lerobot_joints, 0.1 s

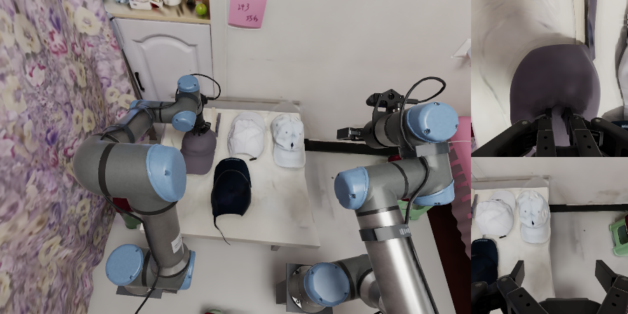R joints -74 -56 -111 -75 85 13, 383 -355 436, 48 5 -88, 3 -100 -4, 88. L joints -88 -109 -103 -58 90 2, 574 188 105, 0 0 -100, -2 -100 0, 17. Camera -93 -24 1082, 50 3 -86, 9 -100 2
{"right_j1.pos": -74.0, "right_j2.pos": -55.7, "right_j3.pos": -111.1, "right_j4.pos": -74.8, "right_j5.pos": 85.3, "right_j6.pos": 13.0, "right_grip.pos": 100, "left_j1.pos": -88.3, "left_j2.pos": -109.4, "left_j3.pos": -103.1, "left_j4.pos": -57.6, "left_j5.pos": 90.2, "left_j6.pos": 2.1, "left_grip.pos": 19}

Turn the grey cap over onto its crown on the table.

{"right_j1.pos": -83.3, "right_j2.pos": -61.1, "right_j3.pos": -109.6, "right_j4.pos": -73.6, "right_j5.pos": 99.0, "right_j6.pos": 5.6, "right_grip.pos": 90, "left_j1.pos": -88.4, "left_j2.pos": -106.1, "left_j3.pos": -98.8, "left_j4.pos": -65.3, "left_j5.pos": 90.2, "left_j6.pos": 0.4, "left_grip.pos": 0}
